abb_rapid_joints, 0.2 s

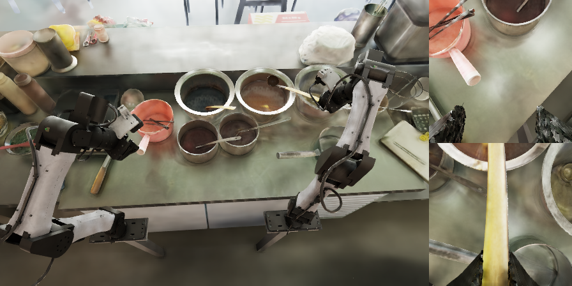R joints -26 96 116 -92 -20 -55, 324 -422 298, 40 18 -90, 52 -85 6, 16. L joints -23 67 91 -87 9 25, 200 222 305, 37 -32 -87, -75 -65 -8, 56. Camera -193 -22 959, 50 -3 -87, -6 -100 0
T_ROB_R: MoveAbsJ [-26.5,96.4,116.2,-92.0,-19.7,-55.4], vmax, fine, tool0;
T_ROB_R: g_MoveTo 16.0;
T_ROB_L: MoveAbsJ [-22.5,66.6,91.3,-86.6,9.0,25.4], vmax, fine, tool0;
T_ROB_L: g_MoveTo 55.8;

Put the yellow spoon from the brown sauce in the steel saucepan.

T_ROB_R: MoveAbsJ [-37.7,84.1,103.6,-88.3,-21.2,-60.7], vmax, fine, tool0;
T_ROB_R: g_MoveTo 0.0;
T_ROB_L: g_MoveTo 55.6;
